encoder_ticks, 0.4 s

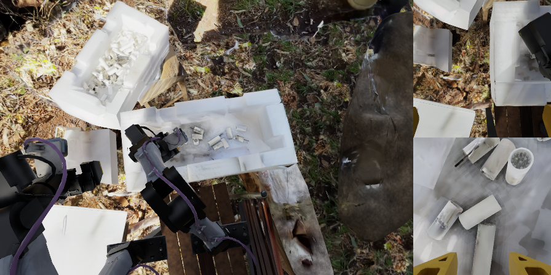R joints 30 122 76 -42 30 99, 373 -28 67, 28 -41 -87, -92 -38 -12, 36. L joints 12 77 98 -84 6 11, 275 193 386, 47 0 -88, 0 -100 0, 93. Camera 167 -130 973, 23 -3 -97, -16 -99 0
2392,3435,2916,1572,2386,3171,36,2189,2925,3168,1096,2113,2173,93

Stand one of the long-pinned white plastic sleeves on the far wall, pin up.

2388,3475,2901,1628,2384,3169,36,2189,2925,3168,1096,2113,2173,93
